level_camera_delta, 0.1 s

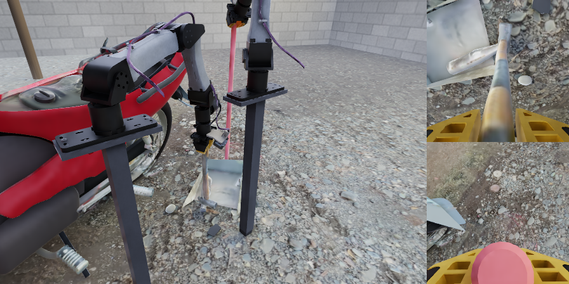R 90 74 1237, -24 67 71, 95 1 31, 23. L -34 516 903, 4 100 8, -47 9 -88, 23. Camera 853, 0 47 88, 100 0 0

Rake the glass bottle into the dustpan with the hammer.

R500500500500500500477 L462499470486494510477
